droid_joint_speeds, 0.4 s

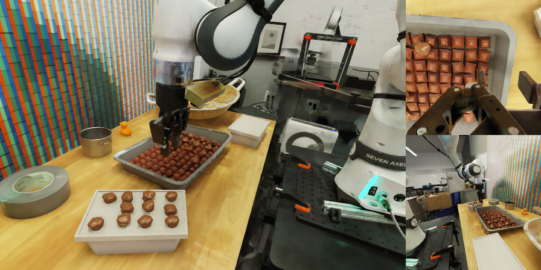R joints 6 15 20 -129 -8 144 32, 484 244 125, 0 1 -100, -1 100 1, 42. Camera 213 680 414, 35 -83 -43, -90 -43 9

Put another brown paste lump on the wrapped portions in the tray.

[0.19, 0.24, 0.03, 0.40, -0.10, -0.19, 0.00, 0.50]
